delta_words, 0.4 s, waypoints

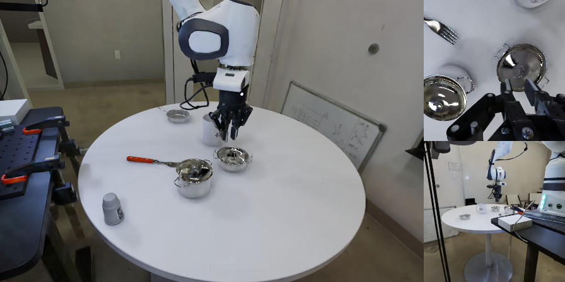R 70 342 591, 2 100 2, 88 -2 47, 26. Camera 458, 3 52 85, 100 -6 0

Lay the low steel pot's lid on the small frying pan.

R right 16 down 3 away 18 tipnear 1 cw 3 tipleft 1 close 1
